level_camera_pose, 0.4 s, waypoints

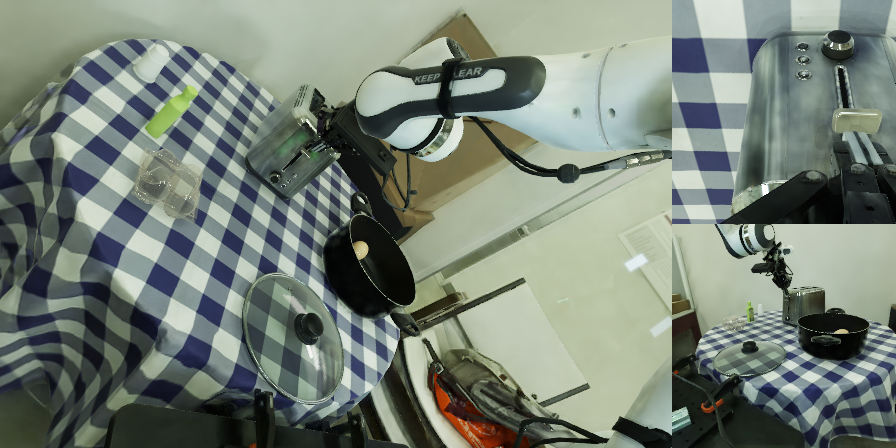R 304 335 760, 3 94 34, -100 1 8, 0. Camera 508, 48 45 75, 68 -73 0
R576584440503594534400501508000

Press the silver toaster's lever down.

R575590441503594534400500508000
